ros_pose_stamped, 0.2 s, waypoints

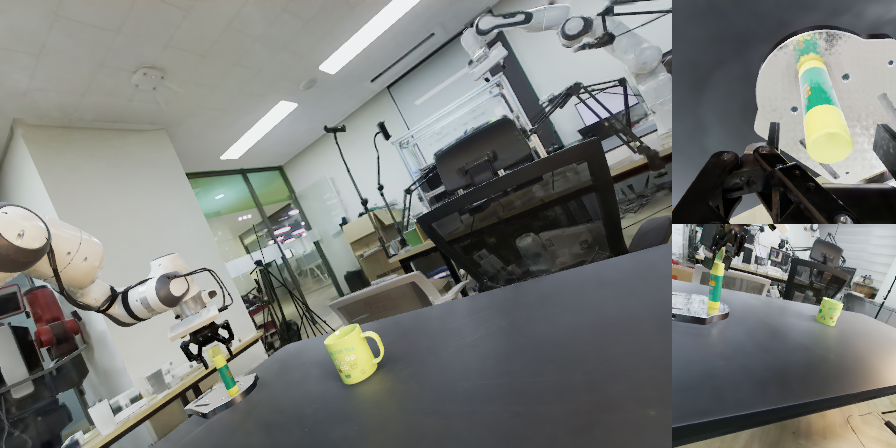R 672 477 123, 15 19 -97, -78 62 0, 71. Camera 177 -497 281, 80 59 5, 55 -71 -44
pose: {position: {x: 0.6716, y: 0.4766, z: 0.1228}, orientation: {x: -0.433, y: 0.893, z: 0.052, w: 0.110}}
gripper: {position: 0.0708}

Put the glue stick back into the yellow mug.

pose: {position: {x: 0.6686, y: 0.4742, z: 0.1238}, orientation: {x: -0.434, y: 0.893, z: 0.052, w: 0.108}}
gripper: {position: 0.0702}
